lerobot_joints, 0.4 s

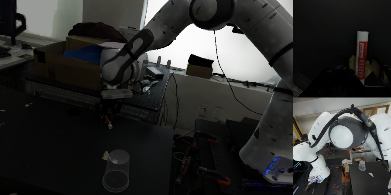R joints -24 56 4 -90 0 141 31, 613 -213 22, -8 11 -99, 81 59 -1, 43. Camera 397 576 566, 6 -90 -44, -98 -14 16
{"j1.pos": -24.0, "j2.pos": 56.3, "j3.pos": 4.2, "j4.pos": -89.8, "j5.pos": 0.3, "j6.pos": 140.6, "j7.pos": 30.8, "grip.pos": 49}

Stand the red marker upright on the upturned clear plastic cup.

{"j1.pos": -23.2, "j2.pos": 57.4, "j3.pos": 3.5, "j4.pos": -89.6, "j5.pos": 0.0, "j6.pos": 143.3, "j7.pos": 31.9, "grip.pos": 49}
